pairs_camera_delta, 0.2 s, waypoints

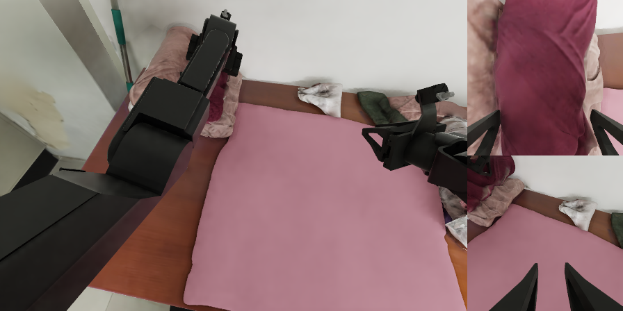R 292 -50 433, -25 -42 87, 96 -24 16, 29. L -63 -272 628, -20 -1 98, 95 25 19, 99. Base. Camera 579, 1 -51 -86

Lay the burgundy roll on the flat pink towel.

R: position x=+20 y=-4 z=-7 rotation rx=+1.3 ry=+1.3 rz=+1.6 grip=+1 | L: position x=-1 y=-1 z=+3 rotation rx=+0.1 ry=-0.1 rz=+0.1 grip=+1 | base forward=+0 left=+0 turn_left=+0.0
